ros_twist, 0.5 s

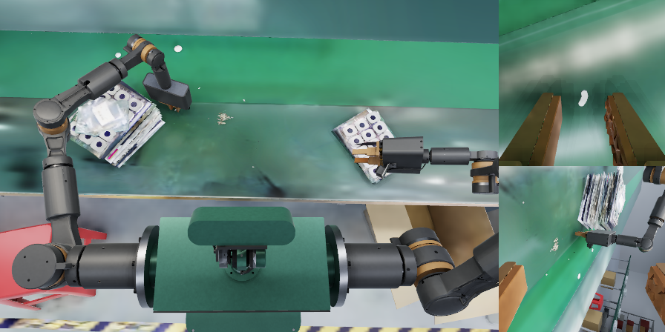R 279 -301 266, 14 92 -37, 5 37 93, 48. L 553 242 18, 0 0 -100, -33 -94 0, 18. Camera -45 -5 1122, 33 -1 -94, 0 -100 1

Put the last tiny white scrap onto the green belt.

right_twist: {linear: {x: 0.000, y: 0.000, z: 0.000}, angular: {x: 0.00, y: 0.00, z: 0.00}}
right_gripper: {position: 0.047}
left_twist: {linear: {x: 0.000, y: 0.000, z: -0.008}, angular: {x: 0.00, y: 0.00, z: 0.00}}
left_gripper: {position: 0.018}
